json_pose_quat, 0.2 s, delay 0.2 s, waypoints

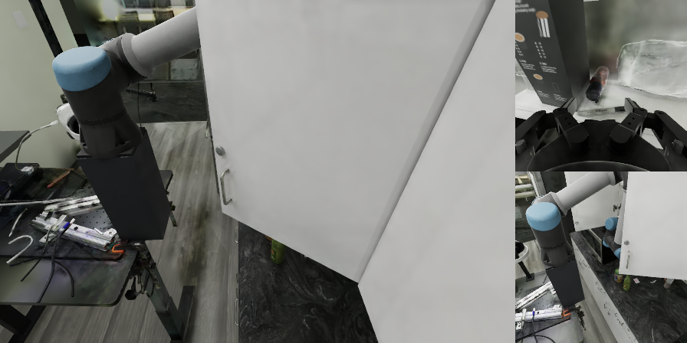R 613 134 586, 93 19 -31, 20 -98 0, 83. Camera 356 -639 1037, 5 77 -64, 100 -7 0
{"arm": {"position": [0.613, 0.134, 0.586], "rotation": [0.059, -0.806, -0.079, -0.584], "gripper": 0.083}}

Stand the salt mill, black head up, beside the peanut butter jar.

{"arm": {"position": [0.638, 0.142, 0.576], "rotation": [0.106, -0.780, -0.131, -0.603], "gripper": 0.060}}
